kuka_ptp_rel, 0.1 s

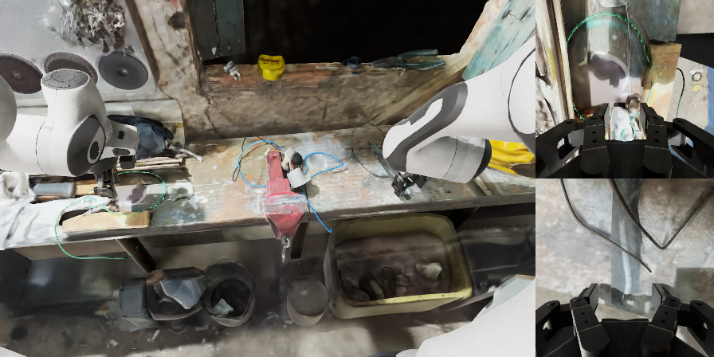R joints -1 18 -9 -144 8 161 -84, 452 -399 24, 0 -1 -100, 36 -93 0, 61. L joints -19 7 24 -146 9 151 37, 452 358 87, -2 13 -99, -100 -8 1, 35. Camera -6 0 799, 54 -3 -84, -5 -100 0

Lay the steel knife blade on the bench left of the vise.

R: PTP_REL {A1 -0.16, A2 0.01, A3 0.14, A4 -0.02, A5 -0.10, A6 0.04, A7 0.07}
R: GRIP(60.8)
L: PTP_REL {A1 0.06, A2 -0.01, A3 0.00, A4 -0.04, A5 -0.08, A6 -0.01, A7 -0.26}
